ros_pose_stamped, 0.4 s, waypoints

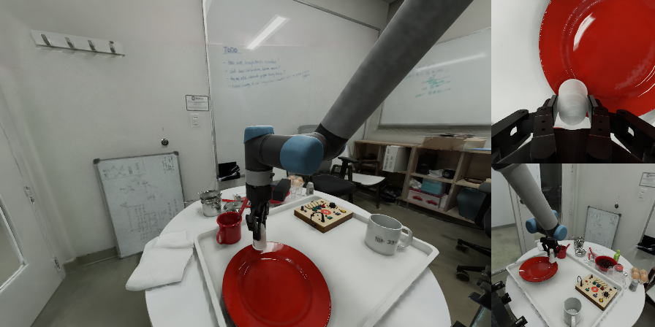R 570 208 102, 0 0 -100, -57 82 0, 36. Camera 225 436 416, 85 -46 -25, -48 -88 -3
pose: {position: {x: 0.5702, y: 0.2083, z: 0.1022}, orientation: {x: 0.300, y: -0.954, z: -0.001, w: 0.002}}
gripper: {position: 0.0357}

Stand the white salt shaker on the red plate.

pose: {position: {x: 0.4724, y: 0.2306, z: 0.0734}, orientation: {x: 0.415, y: -0.910, z: -0.001, w: 0.002}}
gripper: {position: 0.0000}
